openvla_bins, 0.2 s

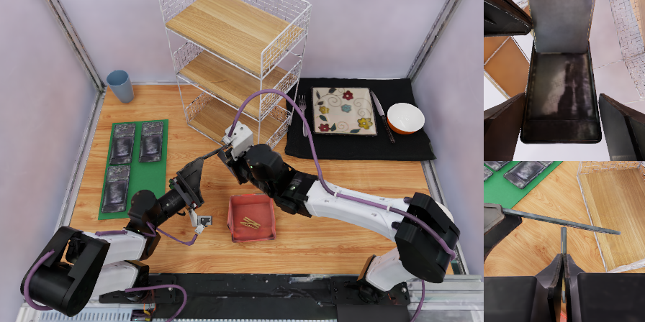R -29 -6 886, -60 -44 67, 74 -61 27, 2. L -115 14 908, 75 -56 34, -28 20 94, 75. Camera 971, -2 -51 -86

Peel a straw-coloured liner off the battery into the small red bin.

130 127 121 128 128 128 0 128 128 127 128 128 128 101
